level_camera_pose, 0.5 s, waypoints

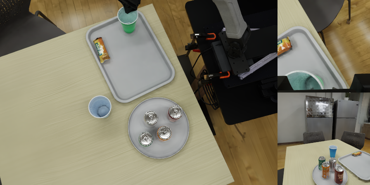R -56 996 653, -61 79 -3, 11 12 99, 34. Camera 1104, -1 97 25, 100 1 0
R486749413439579497511512599034

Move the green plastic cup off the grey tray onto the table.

R486749413439579498512512599034
